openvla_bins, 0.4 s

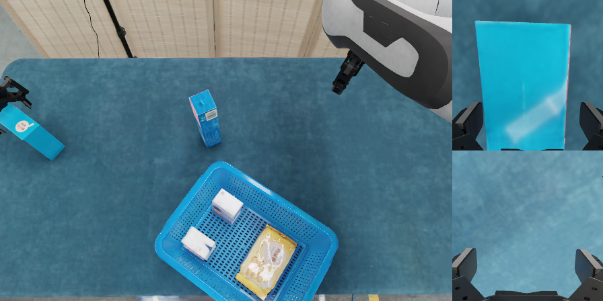R 260 -161 663, 0 39 92, 58 -75 32, 85. L -553 -86 807, 3 39 92, 56 -77 31, 82. Camera 824, 0 -39 -92

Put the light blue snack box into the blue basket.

128 128 128 128 128 128 254 128 126 123 128 128 127 148
